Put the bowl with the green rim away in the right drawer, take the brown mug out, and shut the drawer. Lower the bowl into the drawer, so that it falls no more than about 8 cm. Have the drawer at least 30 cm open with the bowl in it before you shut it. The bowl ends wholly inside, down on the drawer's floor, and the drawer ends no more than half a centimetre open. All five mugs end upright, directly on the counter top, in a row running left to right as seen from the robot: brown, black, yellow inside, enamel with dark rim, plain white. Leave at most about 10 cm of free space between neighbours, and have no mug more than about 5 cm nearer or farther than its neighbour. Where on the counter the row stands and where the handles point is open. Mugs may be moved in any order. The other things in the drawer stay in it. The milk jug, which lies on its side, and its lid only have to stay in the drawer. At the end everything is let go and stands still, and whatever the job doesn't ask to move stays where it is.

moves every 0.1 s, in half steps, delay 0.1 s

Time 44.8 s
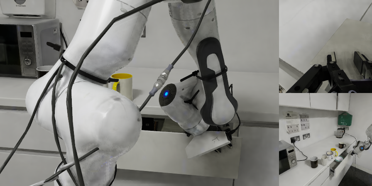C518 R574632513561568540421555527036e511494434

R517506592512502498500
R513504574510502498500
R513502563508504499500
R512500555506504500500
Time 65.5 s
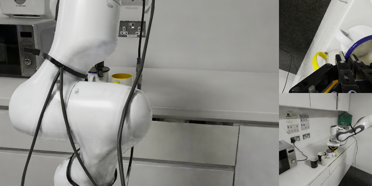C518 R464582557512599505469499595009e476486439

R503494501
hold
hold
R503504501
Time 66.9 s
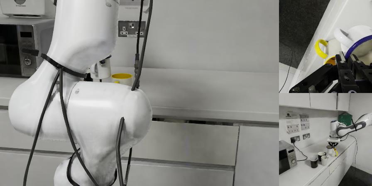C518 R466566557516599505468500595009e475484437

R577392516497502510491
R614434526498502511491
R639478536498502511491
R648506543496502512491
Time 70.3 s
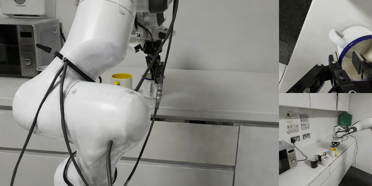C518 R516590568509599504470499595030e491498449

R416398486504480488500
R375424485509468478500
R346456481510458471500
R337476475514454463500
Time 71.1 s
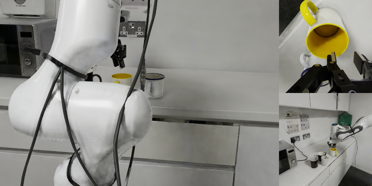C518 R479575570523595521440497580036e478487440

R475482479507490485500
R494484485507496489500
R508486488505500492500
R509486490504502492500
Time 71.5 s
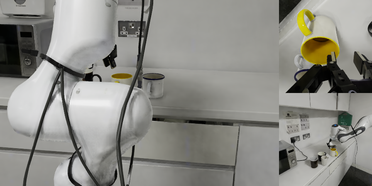C518 R473575568526593525434499575036e475485438

R512486491504502492500
R510486492504502492500
R507488491502502495500
R504492492
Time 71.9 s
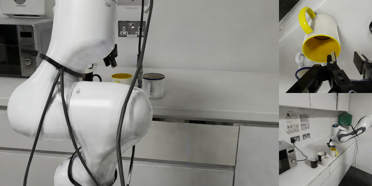C518 R474574568528592526434500575036e475485437

R502496495
hold
hold
hold
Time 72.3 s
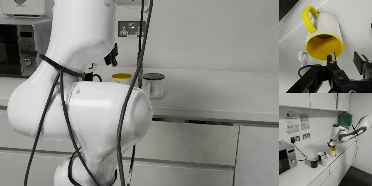C518 R474573567529592526434500575036e475484436

hold
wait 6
R507524512
R514548520
R521568526
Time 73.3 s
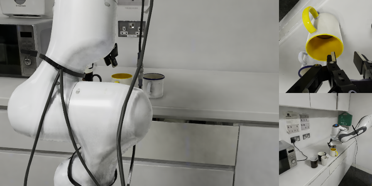C518 R474574567529592526434500575036e475484436

R525582533
R525576531
R521562528
R514538525
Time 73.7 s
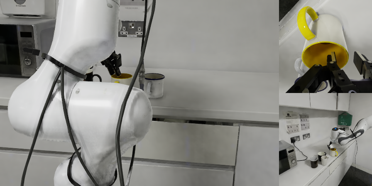C518 R478586569529593525434500575036e477488441

R508518521
R503504520504502499464
R503500518504502499464
R504502516502502499467
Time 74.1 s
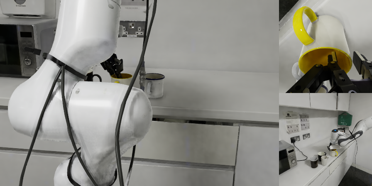C518 R479588570529592525434500575029e477489443

R504504516502500499476
R504506516502500499485
R503508514502500499494
R504480516502500499494
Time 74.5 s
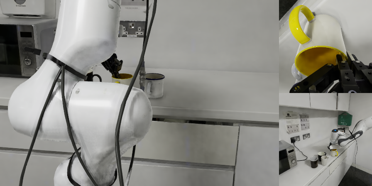C518 R479588570529592525435499576006e477489443

R504450516502500499494
R504432518
R504420516
R501434508
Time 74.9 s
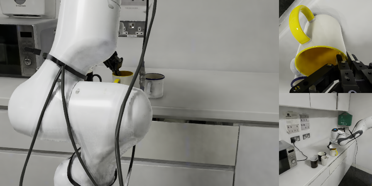C518 R479585572529592527435498576006e477489443

R498452501
R497470497
R498480494494496500494
R498482494494496500494
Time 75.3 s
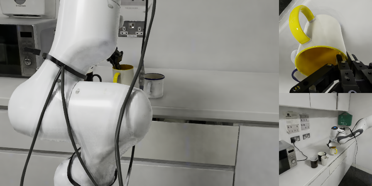C518 R479580574530591528436498577006e477488442

R499480496494496500494
R497480499
R497484499
R497492499
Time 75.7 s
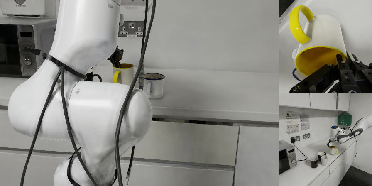C518 R479578573529592526435499576006e477488442

hold
hold
hold
hold
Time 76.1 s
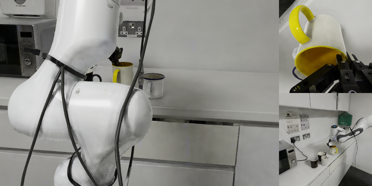C518 R479577573529592526434500575006e477488441

hold
hold
hold
hold
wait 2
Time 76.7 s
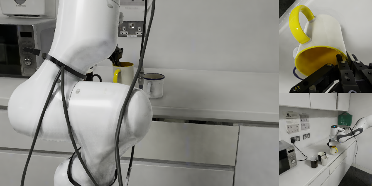C518 R479577573530592525434500575006e477489442

R488500532501498502494
R478500566501496504494
R469512599501494504494
R463530623501494504494
R474554602501496504494
R487570573
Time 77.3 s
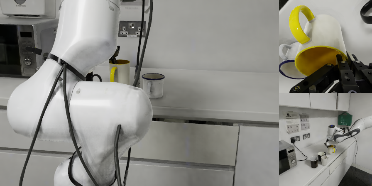C518 R473578584527592528432498573006e476495449

R500568545
R507552531
R510528526
R508512522
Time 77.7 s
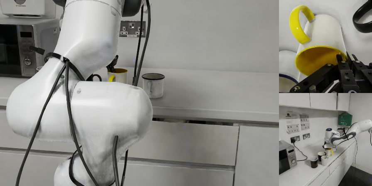C518 R473587587526593525432499573006e475501455

R508504521505498496522
R505506519505498496522
R505506519505498496522
R506510517503498497513
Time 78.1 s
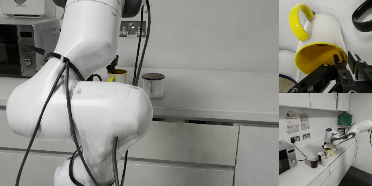C518 R473587588526593526432498573024e475502455

R507514514
R509514514
R507516512
R504512511
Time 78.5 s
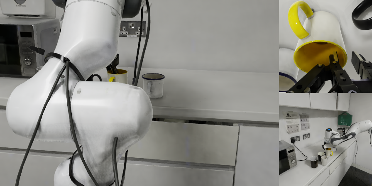C518 R473587589527593527432499573029e475502456

R501508508
R500502504
hold
hold
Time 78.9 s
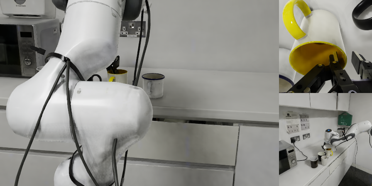C518 R474589590527592527431499572029e475504457

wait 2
R492472490
R483444483
R477416472
R472394459
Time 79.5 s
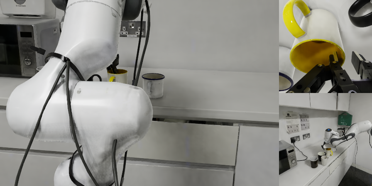C518 R473586591527592529431497572029e475503456

R460406451494494502506
R450426446493488503506
R415460433487474505506
R385486419484464504500
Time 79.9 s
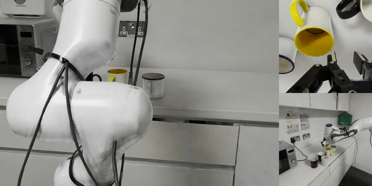C518 R465571589525591532428496569035e473497451

R360500409482458504500
R348502401482454504500
R345500400484452504500
R349500403484450504500
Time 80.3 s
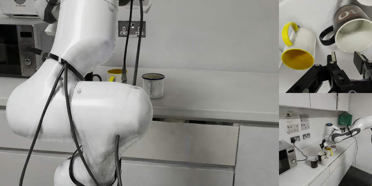C518 R442571580516594531415498552035e470494448

R367500411486454503500
R382502418488458502500
R413502432490468502500
R436502443492476501500
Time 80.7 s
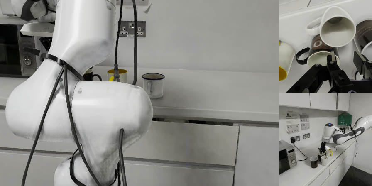C518 R421570571509595529406499533035e467491445

R467502457494484500500
R487502466494490500500
R500500470494494502500
R503500473494496502500
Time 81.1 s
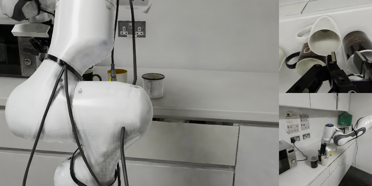C518 R416571569508595529404500528035e466491444

R503500473494496502500
R505498473
R506498476
R506496483
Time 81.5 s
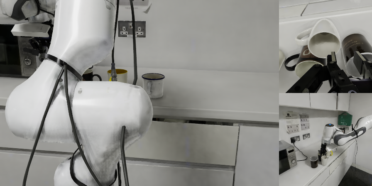C518 R416571567507596527404499527035e466490444

R507498489
R503500497
hold
R500502504
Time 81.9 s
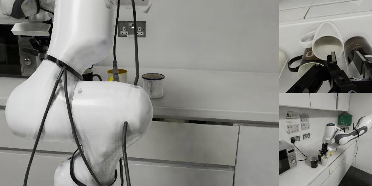C518 R417570565507596526404500526035e466489442

R498502505
R498502505
R495502504
R497502503
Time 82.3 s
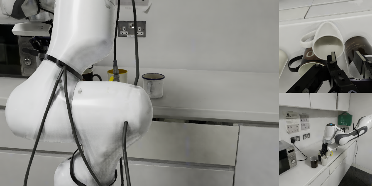C518 R417570565507596526404499526035e466489442

R497502503
R497502503
R497502503
R497526514
R496552525
R499576530
R501590536
R502580533
R501566532
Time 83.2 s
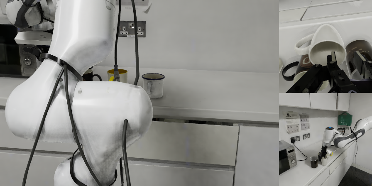C518 R417580567505597525403498526035e466492446

R499538526505502496500
R498516522505502496500
R498504518505502496464
R498498518505504496464
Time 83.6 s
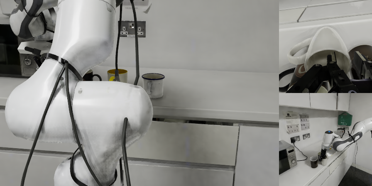C518 R418587569504597525403498525034e467495449

R500500517505504496467
R500502517504504494476
R500502517504504494485
R499504515502504495493
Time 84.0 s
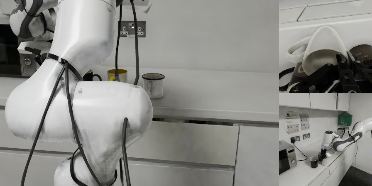C518 R418587569505597525403498525007e466495449

R499476515503504497493
R499448515503504497493
R500430513503504497493
R500420506
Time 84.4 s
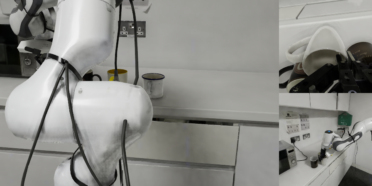C518 R417584571505596527403498525007e466495449

R502436499
R502454493
R501472491
R501480491
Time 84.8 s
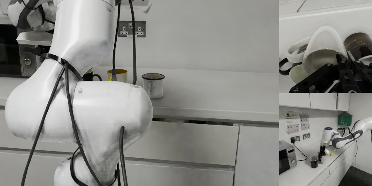C518 R417578572505596528403498526007e466494448

R501482491
R502482493
R502486493
R502492495
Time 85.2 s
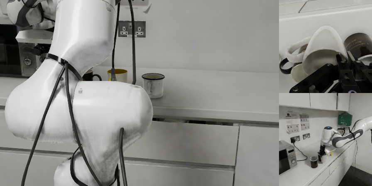C518 R417577572506596527403499526007e466494448

hold
hold
R502504499
R500504500
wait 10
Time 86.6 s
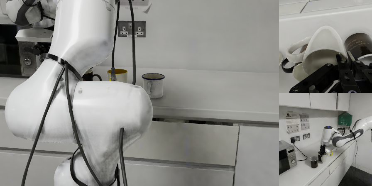C518 R418576571507596527404500526007e466493447

R503466501500504500493
R505432502500508500493
R535392502500516500493
R563362502500524500493
R606370503502528499493
R636390505502528499493
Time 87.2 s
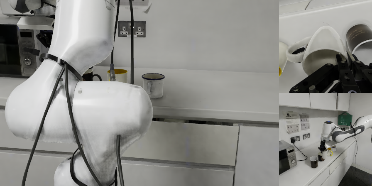C518 R422563572508596526406499533007e467491445

R658428505500528500493
R669458506500526500493
R673480506500522500493
R672492504499520498493
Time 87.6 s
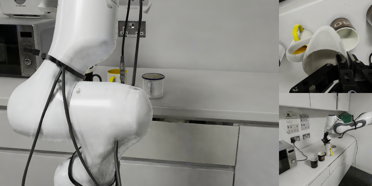C518 R449551574511596525412497548007e473488441

R671496500499520498493
R666496500501518497493
R666494500502518499493
R665494502502518499493
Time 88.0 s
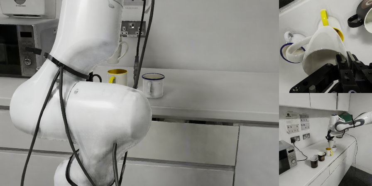C518 R475552575514596523418498557007e479487440

R666498504504518499493
R665502509504518499493
R663512514504518499493
R659524520502518499493
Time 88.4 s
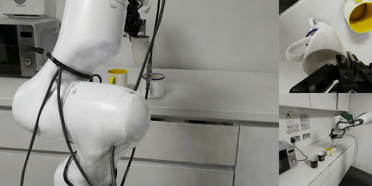C518 R502553573517596521425499566007e485488440

R653546528503518501493
R649566532504518500493
R639590534504518500493
R628606535504516500493
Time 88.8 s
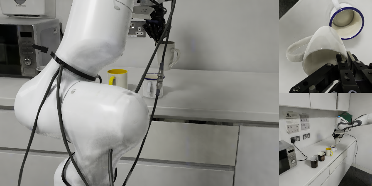C518 R523559574518596519432499573007e491491442

R606612533504514500493
R587612532504512499493e525562550
R553594527504508499493e513550540
R525576527503504497493
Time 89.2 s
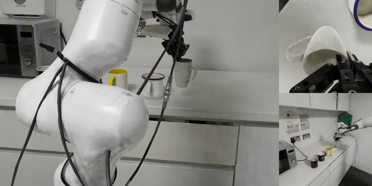C518 R540579575518597518438497578007e497499448

R505552524
R496536523
R498520518
R501510515
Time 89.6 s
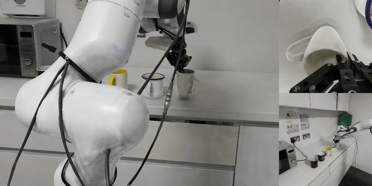C518 R541586576518597518438497578007e498502450

R502506512503502497522
R504504511503502497522
R502504512503502497522
R502506510501502497513
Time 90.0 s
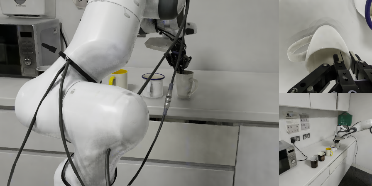C518 R541587577518597519438497578020e498503451

R501506508
R501506508
R501506508
R499506509
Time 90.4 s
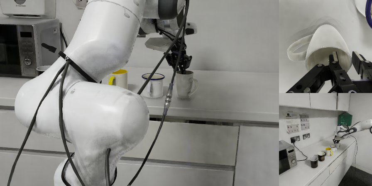C518 R541587577519596519438497578029e498503451

R498506507
R500504506
R503502503
R503500503
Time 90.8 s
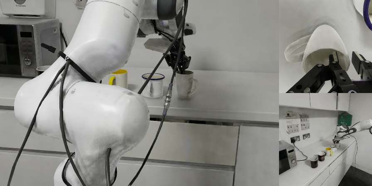C518 R541588578519596519438497579029e498503451

hold
hold
hold
hold
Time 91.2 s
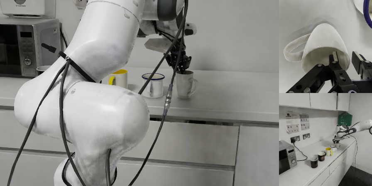C518 R541588578520596519438497579029e498503452

hold
R493474492
R489450487
R480424475
R472404459
R460408427496500500510
R452420400496500500510
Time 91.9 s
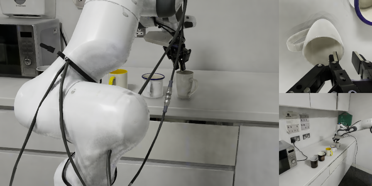C518 R540579579520596521439495579030e496500449

R445444369494500500519
R442458344494500500511
R440468328496500501523
R439472320498500501514
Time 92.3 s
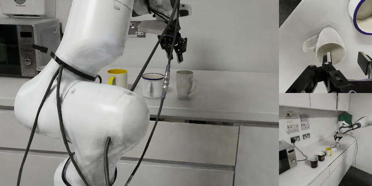C518 R534569567520596520439496579050e492489439

R439474314497500499524
R439474314499498498518
R442476327499498498519
R447480340501496497510
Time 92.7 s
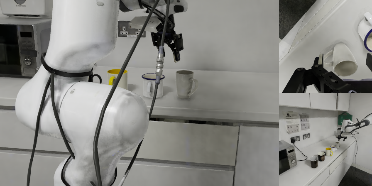C518 R526564545519596519440496580075e483477420

R457486367500494496513
R468492390500494496505
R480498422499494496500
R489502447499494498500
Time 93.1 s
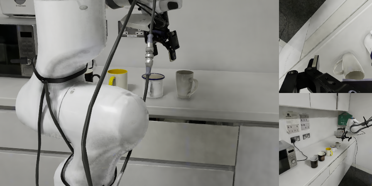C518 R521561532519596519441496580088e477472408

R494504466499494498500
R497506475501494497500
R499504479501494497500
R499504479499494498500
